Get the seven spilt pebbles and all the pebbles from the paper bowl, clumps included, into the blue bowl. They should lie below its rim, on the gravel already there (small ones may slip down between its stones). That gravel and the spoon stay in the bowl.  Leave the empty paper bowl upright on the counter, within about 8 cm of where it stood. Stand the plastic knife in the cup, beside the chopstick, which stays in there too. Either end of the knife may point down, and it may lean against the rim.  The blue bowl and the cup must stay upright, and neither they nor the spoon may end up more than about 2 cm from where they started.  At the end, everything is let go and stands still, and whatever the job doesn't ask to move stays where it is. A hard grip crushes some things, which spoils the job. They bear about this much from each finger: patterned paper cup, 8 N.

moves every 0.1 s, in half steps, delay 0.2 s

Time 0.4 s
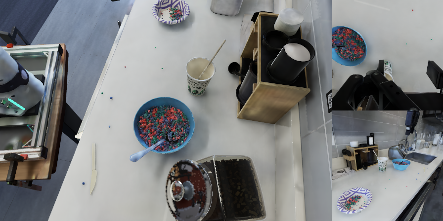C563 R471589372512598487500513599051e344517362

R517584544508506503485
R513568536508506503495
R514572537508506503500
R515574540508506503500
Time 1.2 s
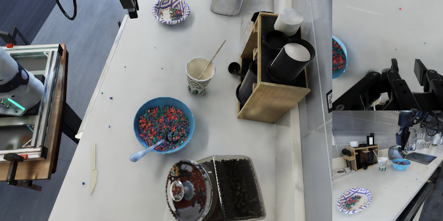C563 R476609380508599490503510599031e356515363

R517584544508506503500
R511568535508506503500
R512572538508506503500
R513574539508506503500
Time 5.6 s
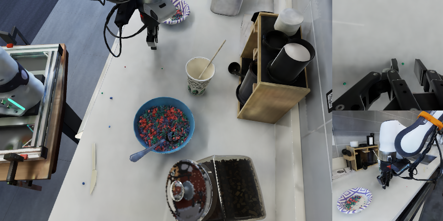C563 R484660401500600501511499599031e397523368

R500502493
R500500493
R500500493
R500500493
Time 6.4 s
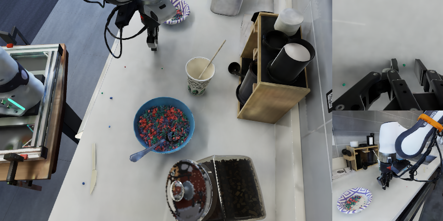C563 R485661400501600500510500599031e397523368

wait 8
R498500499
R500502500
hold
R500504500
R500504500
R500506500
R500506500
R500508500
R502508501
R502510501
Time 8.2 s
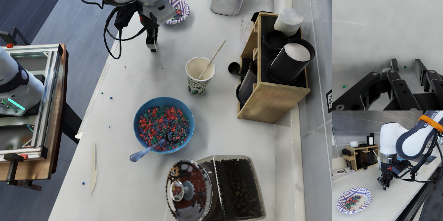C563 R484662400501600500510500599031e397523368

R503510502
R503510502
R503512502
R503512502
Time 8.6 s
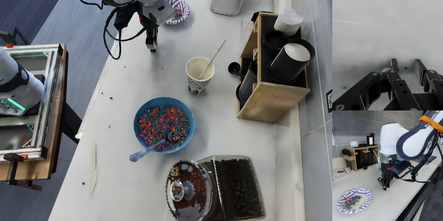C563 R484662400501600499510500599031e397523368

R503514502
R503514502
R502514501
R502514501
R502514501
R502514501
R502514501
R500500500
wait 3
R500500500500500500470
R500500500500500500470
R500500500500500500473
R499502497500500500483
R498502496499500502493
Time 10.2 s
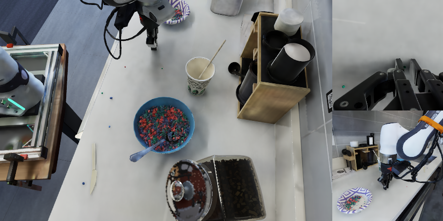C563 R484662400502600500510500600008e397523368

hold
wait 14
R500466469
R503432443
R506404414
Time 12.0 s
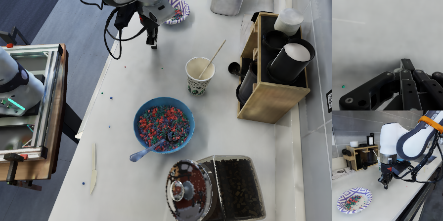C563 R484662400502600500510500599002e396523367

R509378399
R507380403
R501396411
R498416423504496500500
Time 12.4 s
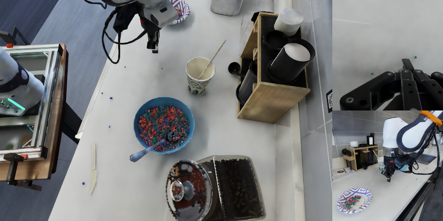C563 R486652385501600497512503599000e391520365

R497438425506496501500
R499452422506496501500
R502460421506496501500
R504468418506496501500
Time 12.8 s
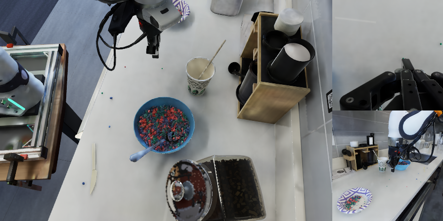C563 R487644371501600497512503599000e385518362

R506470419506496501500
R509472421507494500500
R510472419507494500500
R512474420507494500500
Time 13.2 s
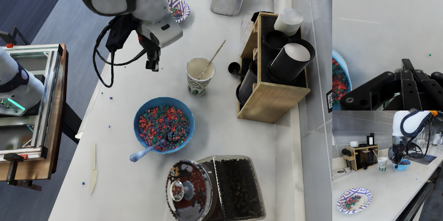C563 R487643356500600497513503599000e385518360

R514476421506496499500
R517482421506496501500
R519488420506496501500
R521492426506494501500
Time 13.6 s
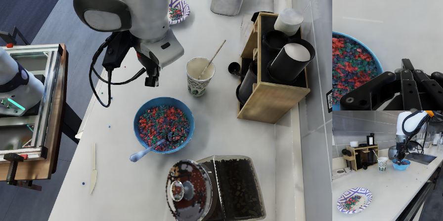C563 R488642342501600497513503599000e385518357

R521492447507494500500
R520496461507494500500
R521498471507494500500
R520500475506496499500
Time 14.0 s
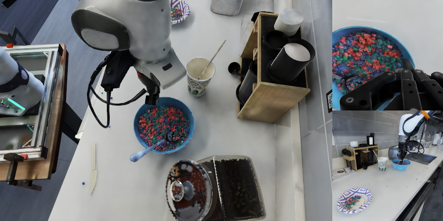C563 R488644330500600497513503599000e388519355

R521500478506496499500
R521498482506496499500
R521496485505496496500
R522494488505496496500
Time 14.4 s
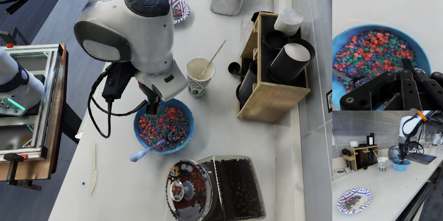C563 R488646326498600498513503599000e390520354

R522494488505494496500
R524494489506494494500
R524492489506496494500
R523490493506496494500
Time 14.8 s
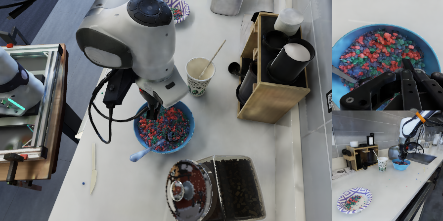C563 R488648323497600498512503599000e392521353

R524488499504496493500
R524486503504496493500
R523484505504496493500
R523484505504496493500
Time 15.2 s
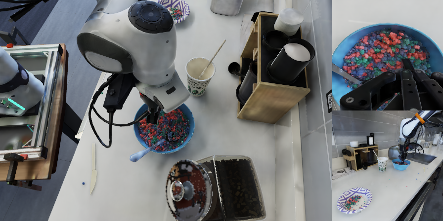C563 R488648322497600498513502599000e393521352

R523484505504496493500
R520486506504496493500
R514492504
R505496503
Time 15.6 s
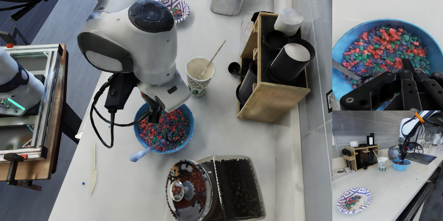C563 R490647322499600499511501599000e393521352

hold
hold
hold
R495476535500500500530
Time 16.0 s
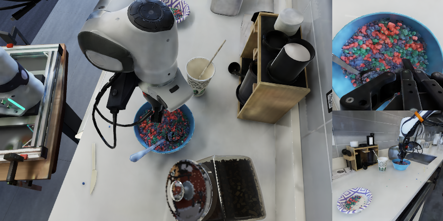C563 R491646322500600500511500599000e393521352

R493452568500500500530
R488450594499500502527
R479456609501504503517
R468470612500504504508
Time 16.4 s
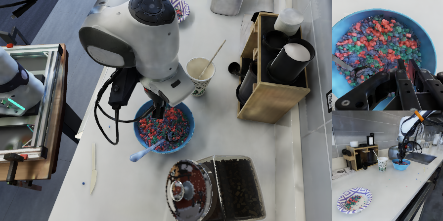C563 R493644328502600500509500600022e391520354

R465484579500506504500
R462492575499506506500
R462494575499506506500
R464494588497506505500
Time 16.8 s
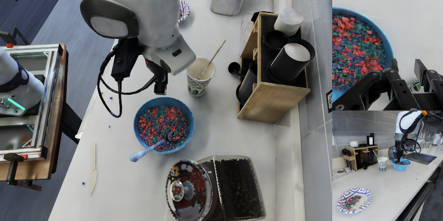C563 R493641343502600501508499600031e388519357

R465492570497506505500
R465492575498506503500
R467492576498506503500
R466492585498506503500
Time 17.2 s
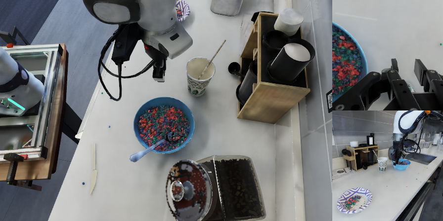C563 R492641356501600501508499600031e386518359

R469492568496506502500
R470492571496506502500
R469492575496506502500
R469492584496506502500
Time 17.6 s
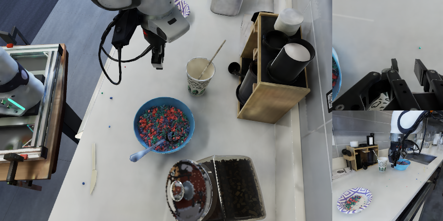C563 R491641366501600502508498600031e385518361

R470494564496506502500
R470500566496506502500
R472506567496506502500
R472510579496506502500
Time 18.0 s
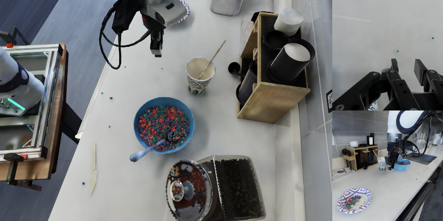C563 R489641379501600502508498600031e385518363

R476510561496506502500
R479532553496506502500
R484556544494506501500
R488572542496504500500
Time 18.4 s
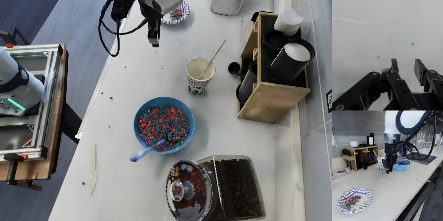C563 R487642389500600502509498600031e386519365

R489564533496504500500
R492562521494504501500
R494554506493504500500
R496548500494504499500
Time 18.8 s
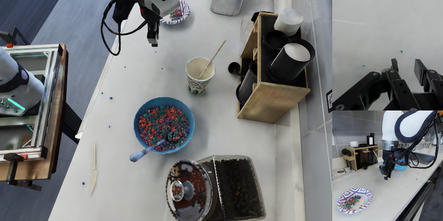C563 R486650395499600503509497600031e390520366

R497544498494504499500
R494538499494504499500
R492532497494504499500
R492526497494502499500
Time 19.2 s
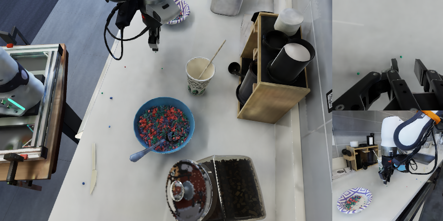C563 R486657395499600503509497600031e395522366

R492524497494502499500
R492524497494502499500
R490524496494504499500
R490518496494504499500
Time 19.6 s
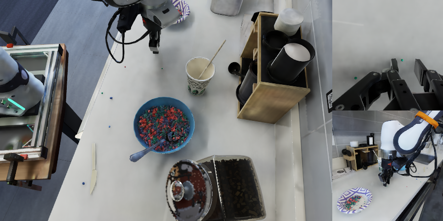C563 R486660395500600503509497600031e397523366

R490512496494504499500
R492508495494502499500
R492504495494502499500
R492504495494502499500
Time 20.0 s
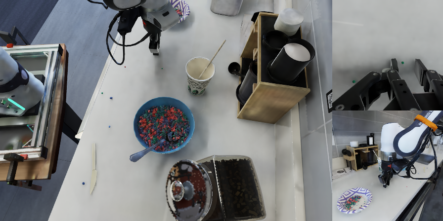C563 R486662395500600502510498600031e398523366

R493502496
R495500497
R495500497
R495500497
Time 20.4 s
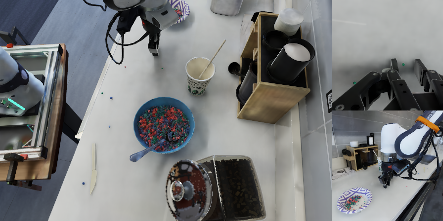C563 R486662395500600500510500599031e398523367

R495500497
R495500497
R497500498
hold
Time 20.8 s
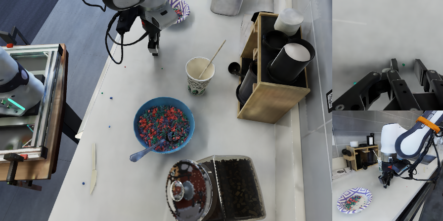C563 R486662395501600500511500599031e398523367

hold
hold
R498500499501500503470
R498500499501500503470
R498500499501500503473
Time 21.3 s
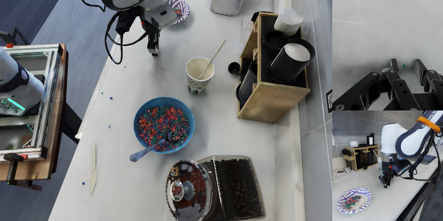C563 R485662395501600500511500599023e398523367

R498500499501500503483
R498500499501500503493
hold
hold
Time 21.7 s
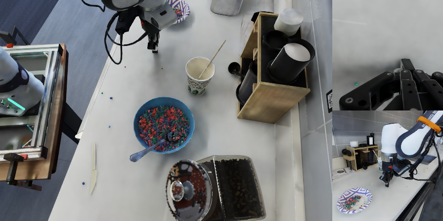C563 R485662395501600500511500599002e398523367

hold
hold
hold
hold
hold
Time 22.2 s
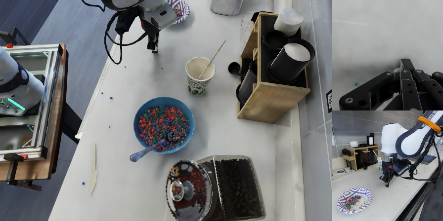C563 R485662395500600500511500599002e398523367

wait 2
R503500502
R503500502
R505500503
R505500503
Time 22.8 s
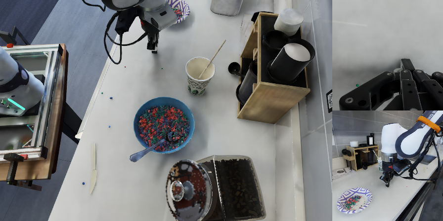C563 R485662394500600500511500599002e398523367

R505500503
R505500503
R505500503
R505500503
